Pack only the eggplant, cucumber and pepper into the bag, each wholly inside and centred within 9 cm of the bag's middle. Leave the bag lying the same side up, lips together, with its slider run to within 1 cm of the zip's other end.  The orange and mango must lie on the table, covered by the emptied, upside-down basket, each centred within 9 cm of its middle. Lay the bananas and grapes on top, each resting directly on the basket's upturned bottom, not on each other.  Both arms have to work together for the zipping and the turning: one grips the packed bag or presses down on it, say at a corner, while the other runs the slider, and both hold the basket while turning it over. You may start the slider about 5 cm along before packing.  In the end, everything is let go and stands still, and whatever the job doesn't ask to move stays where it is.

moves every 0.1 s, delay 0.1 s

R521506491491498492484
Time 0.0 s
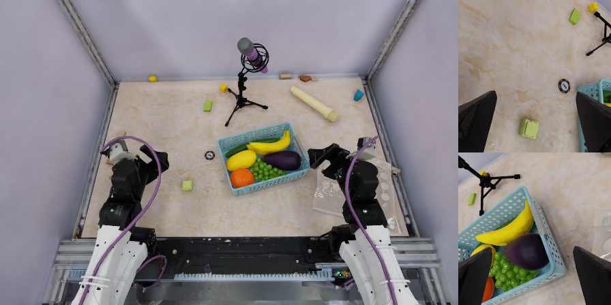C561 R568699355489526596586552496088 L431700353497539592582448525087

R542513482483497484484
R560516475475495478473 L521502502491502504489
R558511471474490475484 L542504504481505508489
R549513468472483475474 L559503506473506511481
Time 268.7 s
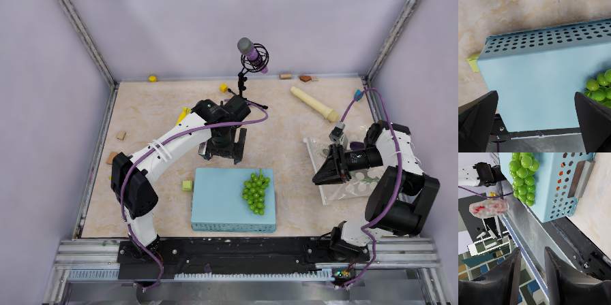C561 R558698331412548504548587506025 L483701356504597525598501481084

R499498497 L449506564505510498500
R499498497 L448505564505510497500
R499498497 L448506565505510498500
R499498497 L452509567505510498500
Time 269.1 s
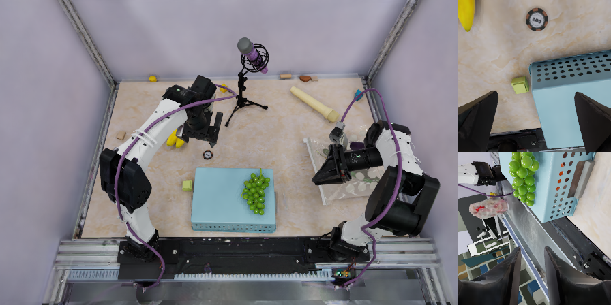C561 R558698331412548504548587506025 L464700373506596528597500477084

R499498497 L455515568505510498500
R499498497 L462524563502509499500
R499498497 L467528559501507499500
R499498497 L471530557501505499500
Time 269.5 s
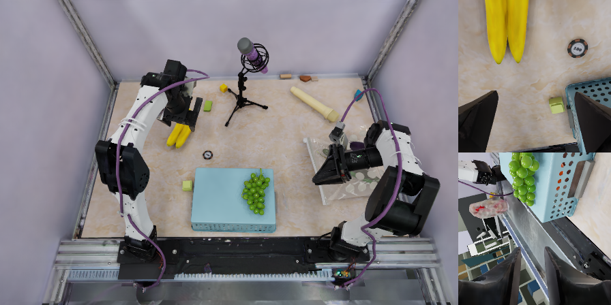C561 R558698331412548504548587506025 L449703390508595530596501473084

R499498497 L473532554501504498500
R499498497 L481526540501503498500
R499498497 L489519527502502498500
R499498497 L498512515502502498500
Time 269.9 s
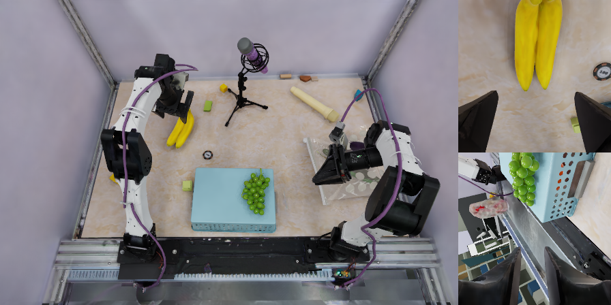C561 R558698331412548504548587506025 L441709400508595529596500471084

R499498497 L501508513502502498500
R499498497 L501508512
R499498497 L501508511
R499498497 L501508510
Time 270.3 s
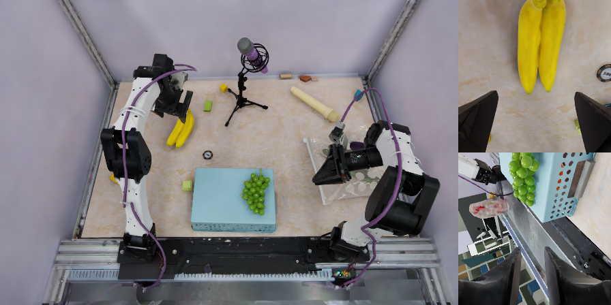C561 R558698331412548504548587506025 L442709402510595530595500469084

R499498497 L501508508
R499498497 L500506505
R499498497 L499502503
R499498497
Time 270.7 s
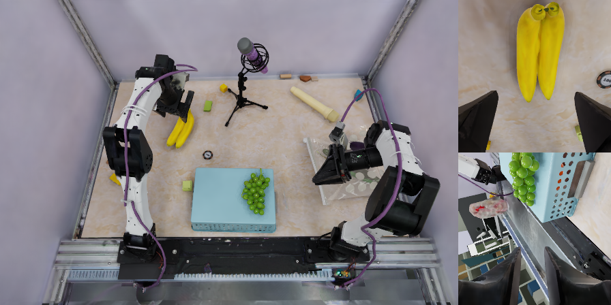C561 R558698331412548504548587506025 L442712404511595530595499468084

R499498497 L499498500
R499498497 L498499499
R499498497 L498499499
R499498497 L498499499
R499498497
R499498497
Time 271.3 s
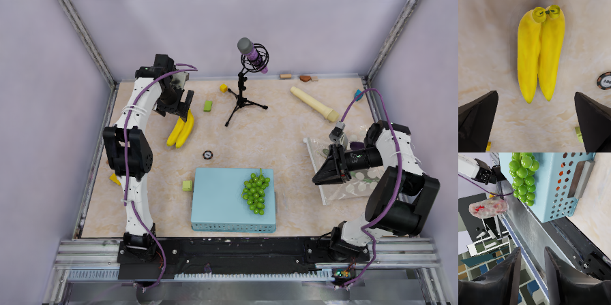C561 R558698331412548504548587506025 L442712404511595531595499469084

R499498497
R499498497
R499498497
R499498497
R499498497
R499498497
R499498497
R499498497
R499498497 L502512500498502501500
R499498497 L503525501495505502500
R499498497 L504537502493508503500
R499498497 L505548504491509504500
R499498497 L506539503493508503500
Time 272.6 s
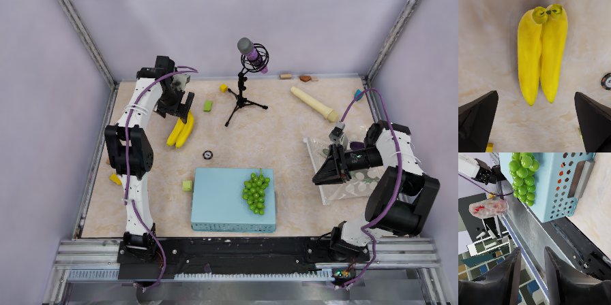C561 R558698331412548504548587506025 L442718404510596525594499465084

R499498497 L505533504496507502500
R499498497 L506525505499506501500
R499498497 L506521505500505501500
R499498497 L506527502499504501500
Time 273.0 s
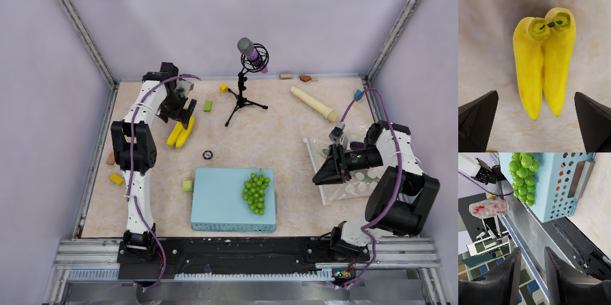C561 R558698331412548504548587506025 L441724405510597523592500461084

R499498497 L506531499497503501500
R499498497 L506531497497502501500
R499498497 L506527498498502500500
R499498498 L506523498
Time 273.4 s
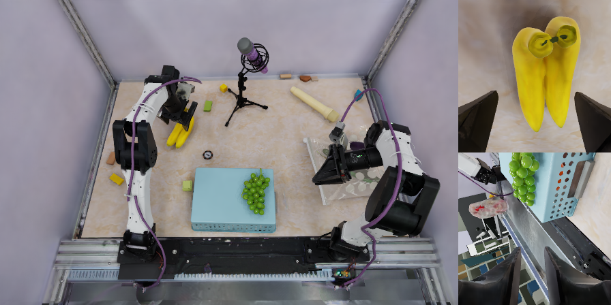C561 R558698331412548504548587506025 L441730405510597521592500460084

R499498498 L506521498
R499498498 L506520499
R499498498 L506522497
R499498498 L506520497
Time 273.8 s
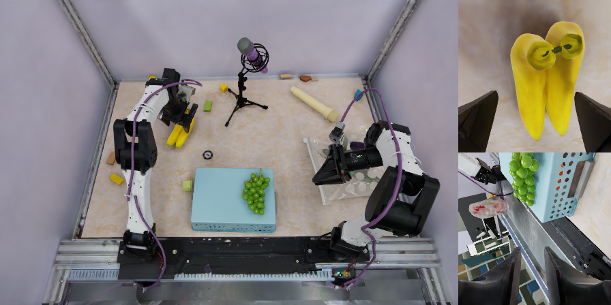C561 R558698330412548504548587506025 L441732406510597522592500460084

R499498498 L506518496498502500500
R499498498 L506515497
R499498498 L506514496498502500500
R499498498 L506514496497502500500
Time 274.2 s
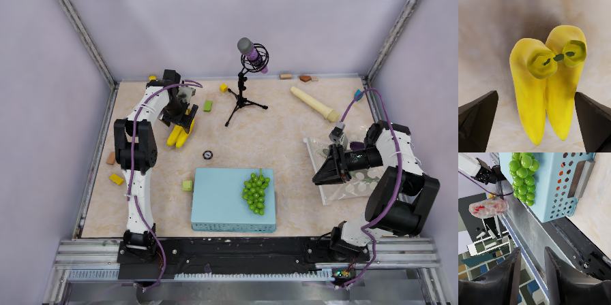C561 R558698330412548504548587506025 L441733406510597523592500460084

R499498498 L506514495497502500500
R499498498 L505513496497502501500
R499498498 L503510496
R499498498 L501505498
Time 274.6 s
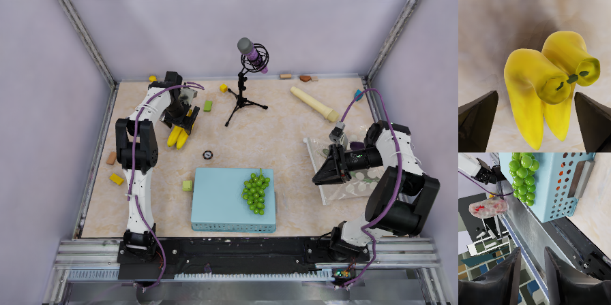C561 R558698330412548504548587506025 L443737405510597520591499458084

R499498498
R499498498 L498497501
R499498498 L499497501
R499498498 L499497501
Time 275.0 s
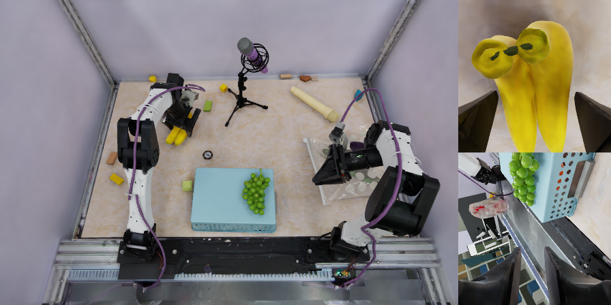C561 R558698330412548504548587506025 L443738405510598519591499458084

R500498498 L499497501
R499498498 L499497500
R499498498 L499497501
R499498498 L499497500
R500498498 L499497500
R500498498 L500497500
R499498498 L500497500
R499498498 L500497500
R499498498 L500497500
R499498498 L500497500
R499498498 L500497500
R499498498 L500497500
R499498498 L500498500
R499498498 L500498500501500499460
R499498498 L500498500501500499460
R500498498 L500498500501500499460
R500498498 L500498500501500500460
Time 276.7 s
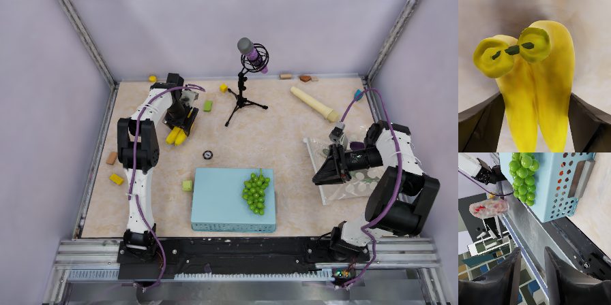C561 R558698330412548504548587506025 L443738405510598519591499458065

R500498498 L500498500501500500460
R499498497 L500498500501500500460
R499498497 L500498500
R499498498 L500498501
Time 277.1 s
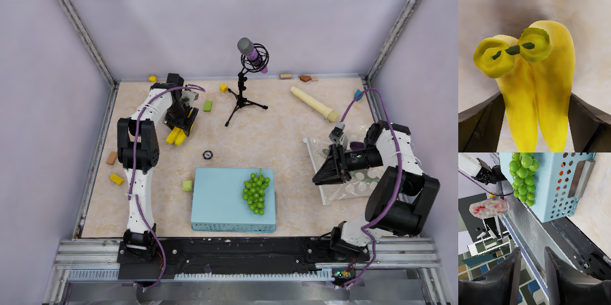C561 R558698330412548504548587506025 L443738404510598519591499458065

R499498498 L500498502
R499498498 L500498502
R499498498 L500498502
R499498498 L500498502
R499498498 L500498502
R499498498 L500498501
R499498498
R500498498
R500498498
R499498498
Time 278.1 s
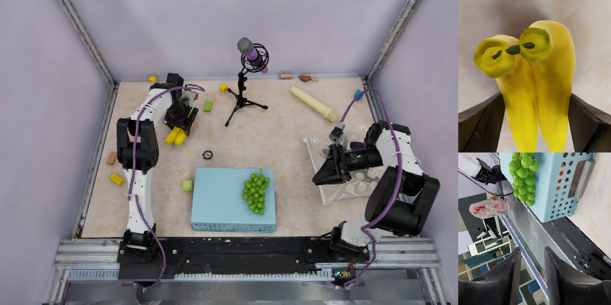C561 R558698330412548504548587506025 L443737404510597520591499458065

R499498497
R499498497
R500498498
R499498497
R499498497
R499498497
R499498498
R499498498
R499498497
R499498498
R499498498
R499498497
R499498498
R500498498 L500485501
R499498498 L500470501
R499498498 L505451494501500499490
R499498497 L509441483501500498490
R499498498 L515440467501500498490
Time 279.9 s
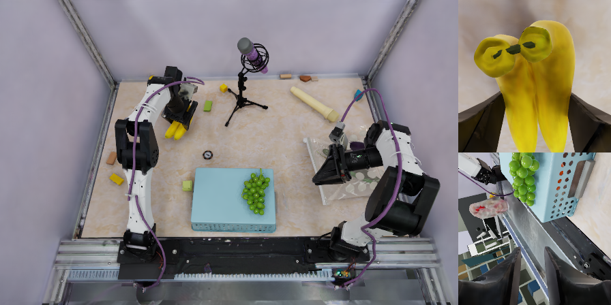C561 R558698330412548504548587506025 L444726407511596525591501458065

R500498498 L521439459501500498490
R499498497 L529455447499496498490
R499498498 L532476434495493499490
R499498497 L533500422490490501490
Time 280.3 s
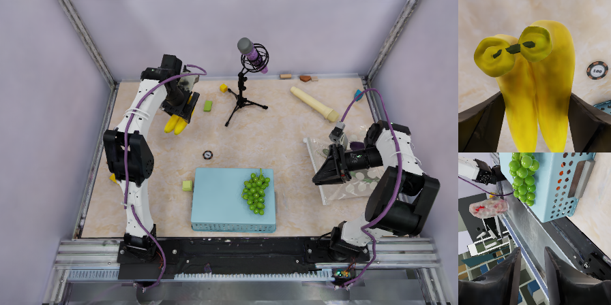C561 R558698330412548504548587506025 L452705395514594532590501457065

R499498497 L534510420490488502490
R499498498 L533512422491486502490
R499498498 L533509424494484502490
R499498497 L533506428496483501490
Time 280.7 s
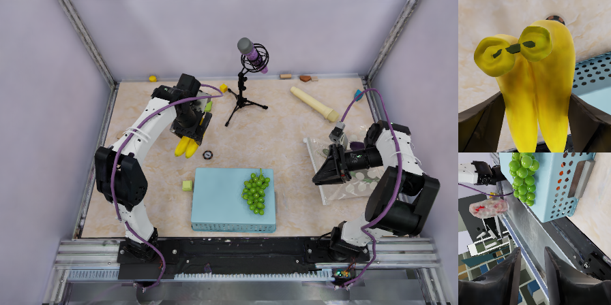C561 R558698330412548504548587506025 L463705368512596525592499461065

R499498498 L533507429497483502490
R499498498 L532508429496482502490
R499498498 L531510428495482503490
R500498498 L525520438494483504490
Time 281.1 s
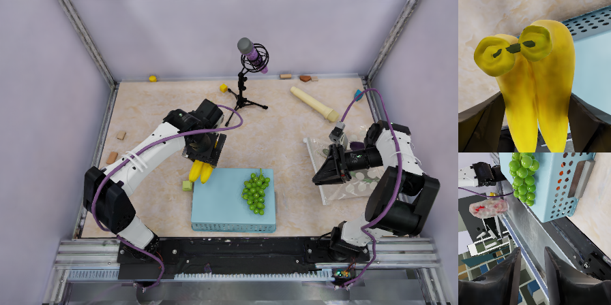C561 R558698330412548504548587506025 L477703346512596526595497468065

R500498498 L519530448494484505490
R499498497 L506534470495486506490
R499498497 L499532488497488506490
R499498497 L498526501500491504490
